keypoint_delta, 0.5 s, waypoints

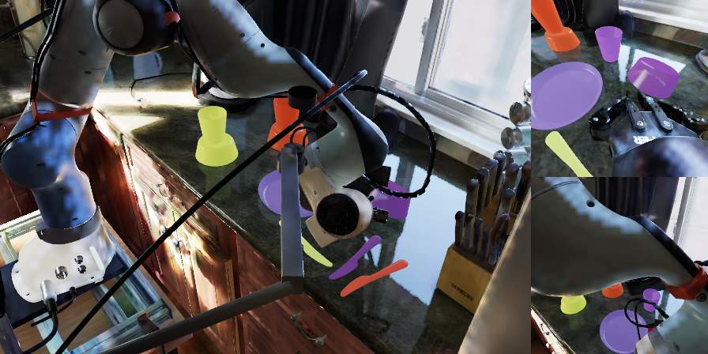R 219 712 815, 30 61 74, 93 -2 -36, 23. Camera 746, 0 60 80, 100 0 0

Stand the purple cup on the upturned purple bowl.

R505364638429559468536567392
